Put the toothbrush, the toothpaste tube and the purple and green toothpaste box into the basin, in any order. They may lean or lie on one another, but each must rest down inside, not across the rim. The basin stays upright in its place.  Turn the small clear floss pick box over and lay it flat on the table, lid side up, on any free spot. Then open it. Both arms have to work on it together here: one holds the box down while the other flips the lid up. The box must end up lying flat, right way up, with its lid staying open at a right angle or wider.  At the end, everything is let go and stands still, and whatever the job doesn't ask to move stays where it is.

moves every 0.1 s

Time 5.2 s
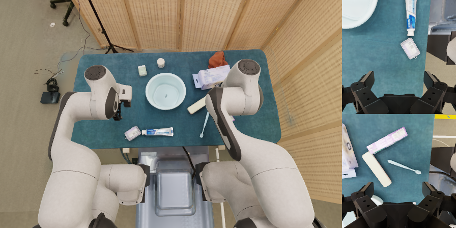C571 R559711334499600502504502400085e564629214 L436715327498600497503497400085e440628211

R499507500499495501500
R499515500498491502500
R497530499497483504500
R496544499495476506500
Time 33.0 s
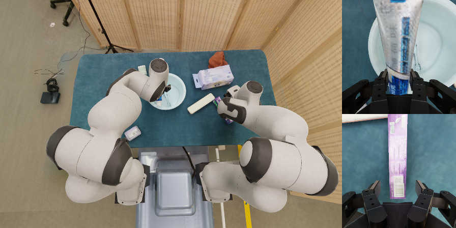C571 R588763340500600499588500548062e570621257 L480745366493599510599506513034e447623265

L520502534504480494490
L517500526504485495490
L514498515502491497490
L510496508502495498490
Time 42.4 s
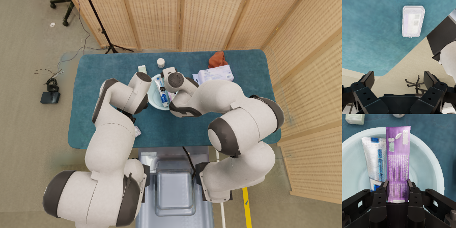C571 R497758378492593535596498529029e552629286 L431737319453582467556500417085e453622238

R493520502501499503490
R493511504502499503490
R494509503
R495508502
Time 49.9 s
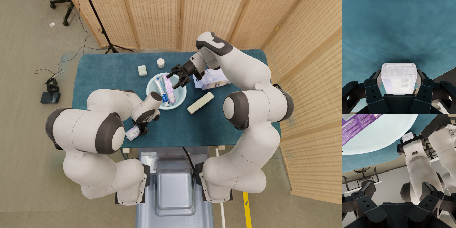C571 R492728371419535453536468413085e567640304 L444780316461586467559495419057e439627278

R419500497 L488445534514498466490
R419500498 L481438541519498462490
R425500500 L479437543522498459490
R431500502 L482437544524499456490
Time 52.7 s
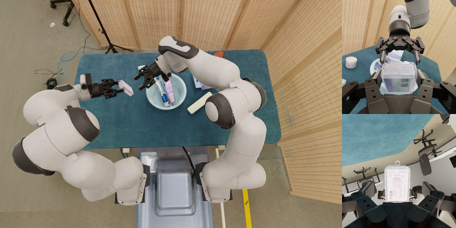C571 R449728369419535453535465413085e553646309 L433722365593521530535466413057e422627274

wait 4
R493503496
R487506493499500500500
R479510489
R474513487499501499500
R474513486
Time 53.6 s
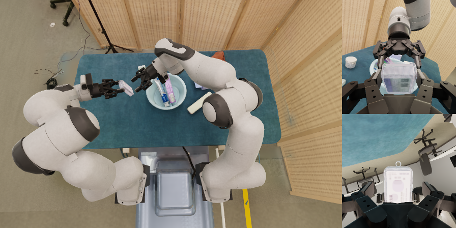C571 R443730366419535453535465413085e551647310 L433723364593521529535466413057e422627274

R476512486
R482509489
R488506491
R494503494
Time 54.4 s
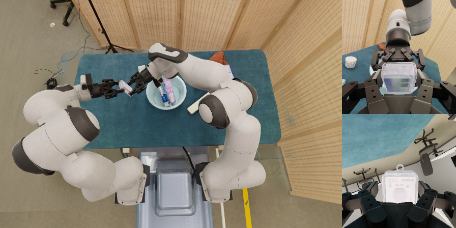C571 R437733363419535453534464413065e548648310 L433723364593521530535465413057e422627274

R500500497499500500460
R500500497500500500460
R500500498500500500460 L503498499
R500500498500500500460 L502498499500501500528
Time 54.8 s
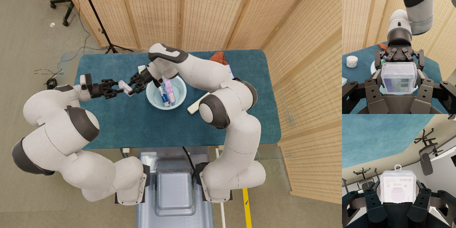C571 R437733363419535453534464413056e548648310 L432723365593521530536465413057e421627274

R500500498500500499460 L502498499500501500528
L502498500500501500528
L501499500500501500521
R502500500 L488497497500500501512
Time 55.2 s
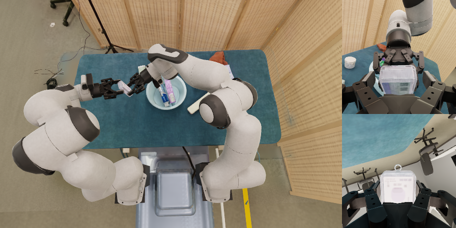C571 R436733362419535453534463413056e548648310 L433723364593520529535465413083e421627274

R503500501 L477495494
R503506499502501495490 L463501489501502505500
R503513497504502490490 L453508484501505509500
R502524492507503482490 L456530483504510518500
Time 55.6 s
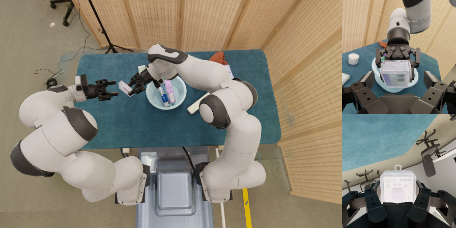C571 R437736363419539456531463412056e547647310 L425723361593525528535467412085e420627273

R501531487510504475490 L465550484506515526500
R501538483513505467490 L475571487508519533500
R503541481515506462490 L481584490508521537500
R505543480516507459490 L486586492508522537500
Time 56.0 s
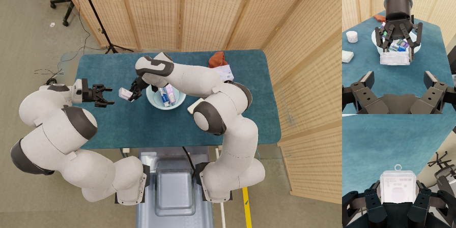C571 R436750360434567466515467407056e541645304 L417740356584552516529483406085e420627275

R507544481517508458490 L489583492508522536500
R509544483517508458490 L490575492508520532500
R510544485517508459490 L490567491507518529500
R509541489516508463490 L493557492506514523500
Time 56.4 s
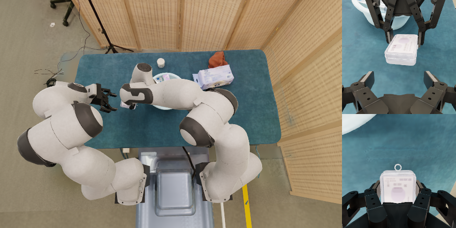C571 R437765353468593483497481402056e528643295 L416760354566575506515495401085e422629280

R508537493515508467490 L496551493505511518500
R506534498513507473490 L500540496503508512500
R505533502511506477490 L502533498502506508500
R503528507507504485490 L500523500502504505500
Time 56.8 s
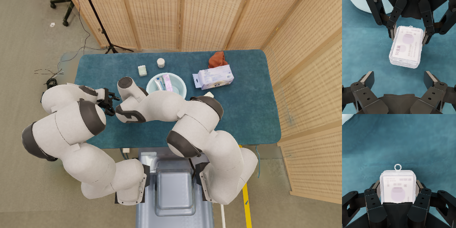C571 R438775348493600497488496401056e518646289 L418770352558581504509498400085e423630283

R503524510504502490490 L498516502502503504500
R503517512502501494490 L496511503502502503500
R503512512502501496490 L496508504502501503500
R501508511502501497490 L496508504502501503500
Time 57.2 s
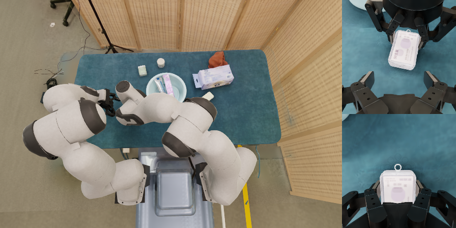C571 R439781349498600498486498401056e514649290 L418772351558582503508498400085e423631284

R500505509502500497490 L496508504502501503500
R499504508502500497490 L498507503
R499504508 L499506501
R499504507 L499503501
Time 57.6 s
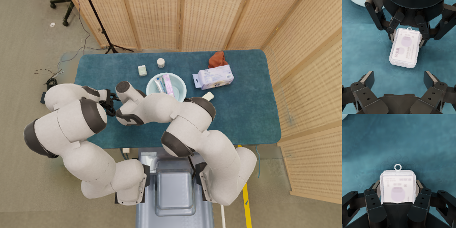C571 R439782349499600498486498401056e514650290 L417774352556583504507500400085e423631285

R499504507
R499502508502500498528 L498499500
R499502508502500498528 L498499500
R499503508502499498528 L498499501
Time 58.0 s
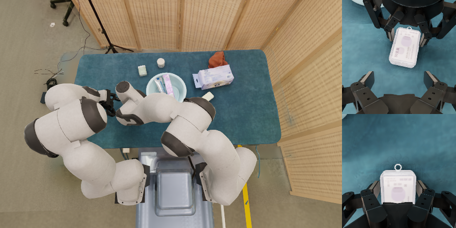C571 R439782349499600499486498401069e513651290 L417774352556583504507500400085e423631285

R499503507502499498520 L499499501
R499503506501500498511
R499502504
hold
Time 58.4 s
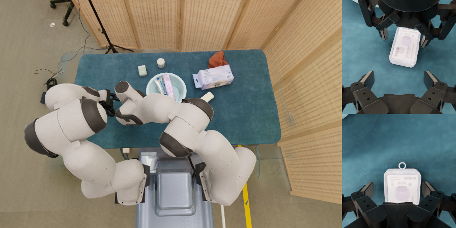C571 R439783351500600500486500401085e512652290 L417774352555583504507500400085e423631285

hold
R502499499
R502498498
R502498498
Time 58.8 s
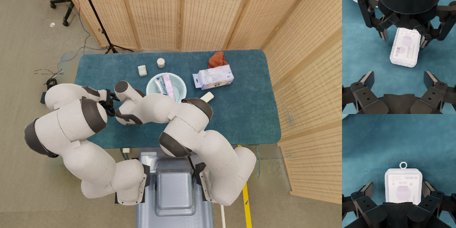C571 R439784352500600500486500401085e512652290 L417774352555583504507500400085e423631285

R502499498
R501499498
R501499499
R501499499
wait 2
R503501497498500501500 L508507497500500499495
R504503495496500501500 L515515494500501499495
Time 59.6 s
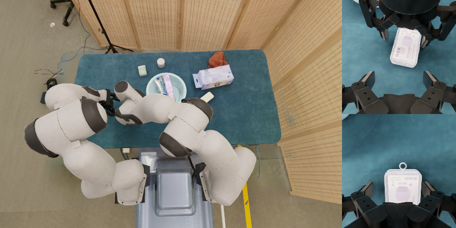C571 R439784351501600499486500401085e512652290 L417774352556583504508500400081e424631285

R505505494494500502500 L519521492
R505506494493500502500 L520524491
R503505494494500503500 L516523493
R500505495495499503500 L512520495
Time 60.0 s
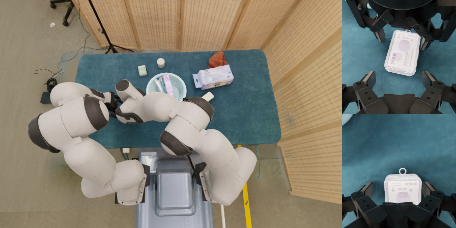C571 R441784351502600496484497401085e513652291 L423780351558582503507499400080e424633288

R498504495496499503500 L508515497
R497504495496499503500 L505511498
R497504495497499503500 L503507499501500503495
R497504496497499503500 L501505499501500503495
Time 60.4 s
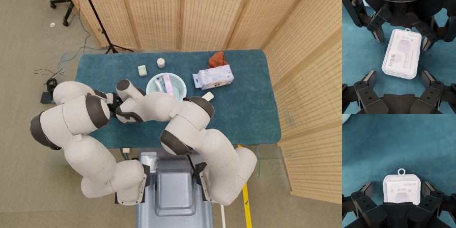C571 R441785350501600495484495401085e513652292 L424782351558582503507499400076e424634290

R498503497497499503500 L501504499501500502493
R499502499 L501504498
L501504498500501502492
L501503498
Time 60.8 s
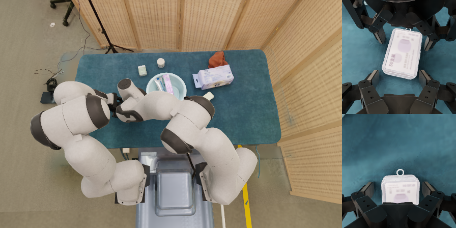C571 R441785350500600492485492401085e513653293 L425783351557582503507500400068e424634290

L500502498500501501494
R498500500 L499501498
L498500499500500500493
L498500498500500500495
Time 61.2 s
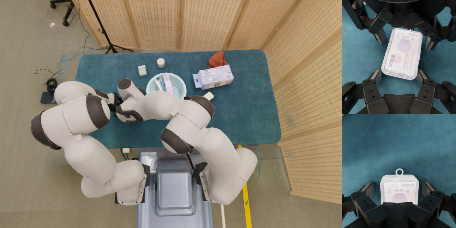C571 R441785349499600492485492401085e513653293 L425783351556583504506500400060e424634290

L499501497500500500460
L500501497499500500460
L500502497499500500460
L500502497499500500460
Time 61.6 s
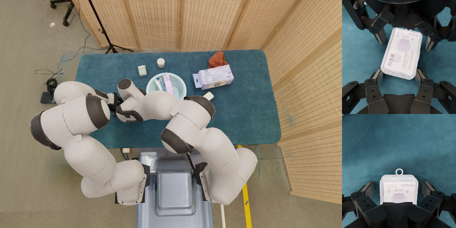C571 R441785349499600492485492401085e513653293 L425783351556583504506500400056e424634290

L500502497499500500460
L500502497
L500502497
L500502497
L500502497
L500502497
L500502497
L500502497
L500502497
L500502497
L500502497
R501501503 L500502497
R501500507 L500502497
R501500510501502500500 L500503497
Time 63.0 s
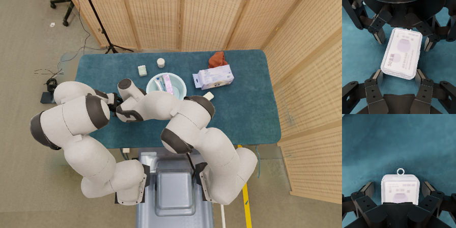C571 R441785350499600493485493401085e513653293 L425783351556583504506500400056e424634290

R501500512 L500503497
R500500512 L500503497
R500500512500502500500 L500503497
R499500509 L500503497
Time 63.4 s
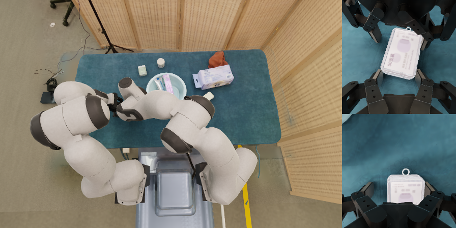C571 R441785352499600493484493402085e513653293 L425783351556583504507500400056e424634290

R499500509 L500503497
R499500509 L500504497
R500500509 L500504497
R500496509 L500503497
R499491508 L500503497
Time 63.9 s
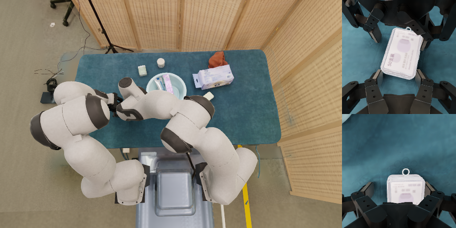C571 R441785352499600493484493402085e513653293 L425783351556583504507500400056e424634290

R500485509 L500504497
R500478510 L500503497
R500471513 L500503497
R501465515 L500504497
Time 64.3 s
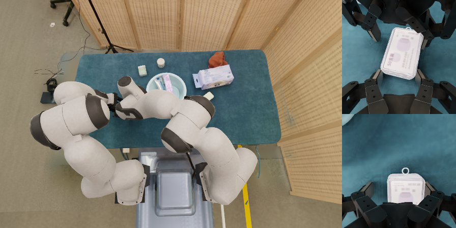C571 R441783352500600492483492402085e514653293 L425783351556583504507500400056e424634290

R502460521 L500504497
R504458527 L500504497
R508460534 L501504496
R511465540 L502504495
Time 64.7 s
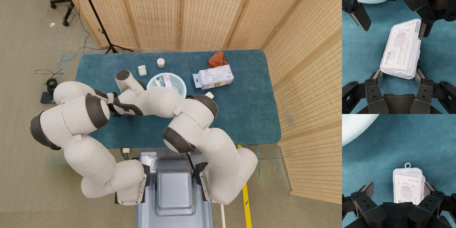C571 R440774358499600492482492402085e516651293 L424783352556583504508500400056e424634290

R512478542 L502504495
R514491537 L502504495
R512500526499498498500 L502504495
R508504519498497497500 L502504495
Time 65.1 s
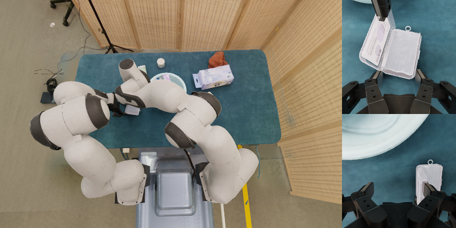C571 R443770370496600495480494402085e518652296 L424783352556583504508500400056e424634290

R505504509498497497500 L502504495
R503502502498497497500 L502503495
R502500498498497497500 L502503495
R503499496498497498500 L502503495
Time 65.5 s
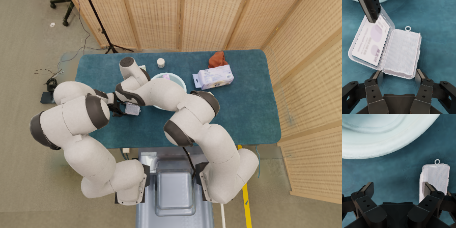C571 R443771373497600494480494402085e517654298 L424783352556583504508500400056e424634290

R503498495498497498500 L502503495
R504498495499497498500 L502503495
R503498495499497498500 L502503495
R503498496 L502503495
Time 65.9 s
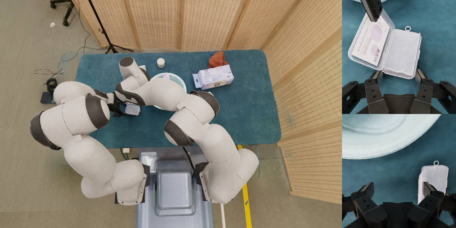C571 R444771373498600493482493402085e517654298 L424783352556583504508500400056e424634290

R502498497 L502503495
R501498498 L502503495
R500498498 L502503495
R500498498 L502503495
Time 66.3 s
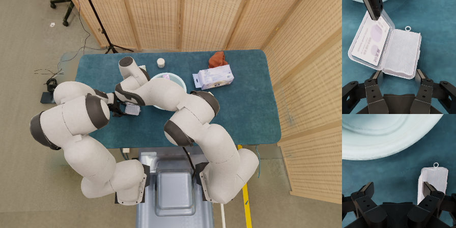C571 R444771372499600493483493402085e517654298 L424783352556583504508500400056e424634290

R500498498 L502503495
R500498498 L502503495
R501498499 L502503495
R501498499 L502503495
L502503495
L502503495
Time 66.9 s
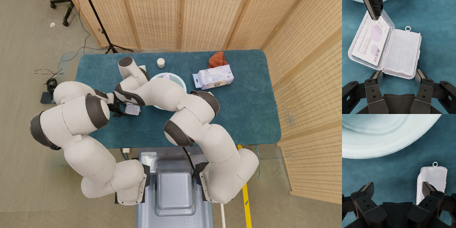C571 R444770372499600493483493402085e517654298 L424783352556583504508500400056e424634290

R502500499 L502503495
R502501499 L502503495
R502501499 L502503495
R500493492 L502503495
R498486485 L502503495
R500467484 L502503495499501500524
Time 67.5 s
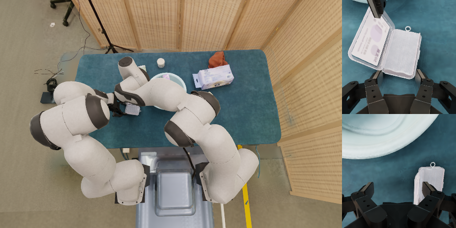C571 R444769371499600493484493402085e518652297 L424783352556583504508500400056e424634290

R503452484 L502503495499501500524
R522442484 L502503495499501500524
R540439482 L501502498500501500517
R557443480 L500501502501501500508
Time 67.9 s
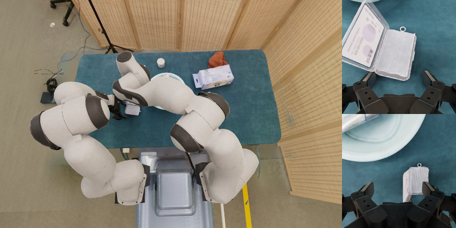C571 R448753367499600493484493402085e524643291 L425784349556583503507499400080e424634290

R568448479 L499499506
R566457479 L492489506
R560463480 L486479506
R545473483 L478464505
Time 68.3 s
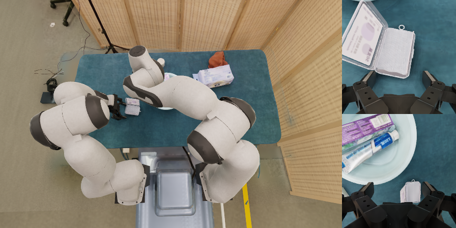C571 R466739363500600493482493402085e536631282 L423784349555584502505499400080e424634289

R533481486 L473450506
R519490491 L476437505501497498500
R510497495 L479431505501497497500
R504500499 L487437503500497497500
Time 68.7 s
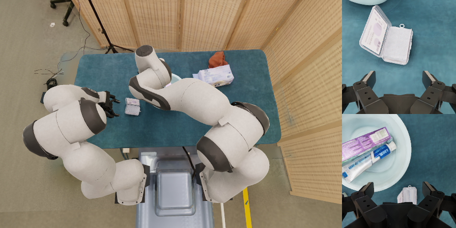C571 R472735360499600493482493402085e542628277 L415772349554584502504500400080e424630283

R502502502 L492446502500497497500
R501501503 L498462501500498498500
R500500504 L501474501499498498500
R500500504 L503481500499498498500
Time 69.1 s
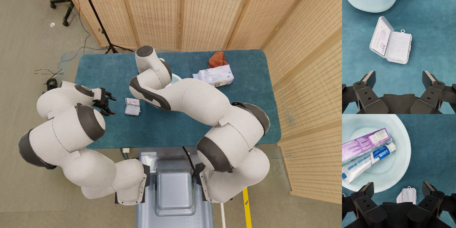C571 R473735360500600493482493402085e542628277 L412765350554584503505501400080e425627277

R499500504 L504484499499498498500
R498500503 L504484500499498497500
R497500502 L504484500499498497500
R497500502 L502485500
